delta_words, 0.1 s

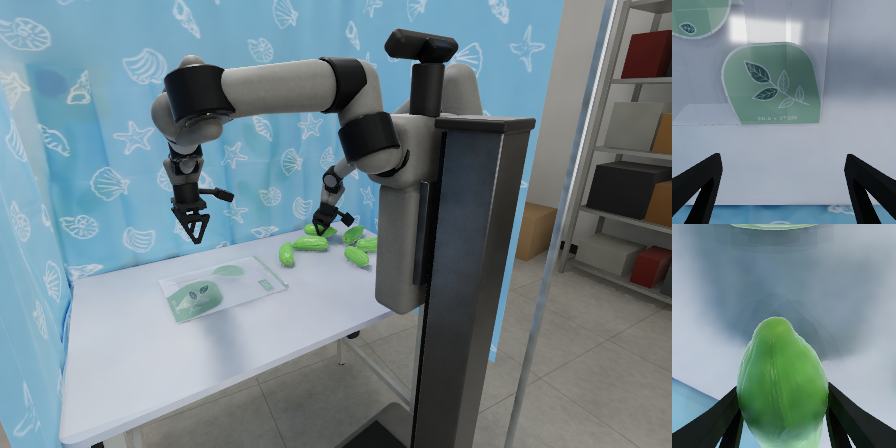R -53 489 1270, -19 94 29, -35 21 -91, 49. L -361 329 823, 1 100 0, 55 -1 -84, 79. Camera 530, 0 34 94, 100 0 0

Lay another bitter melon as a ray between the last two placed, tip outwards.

R right 6 up 45 away 7 tipaway 1 cw 1 tipright 1 close 42 L right 0 open 1
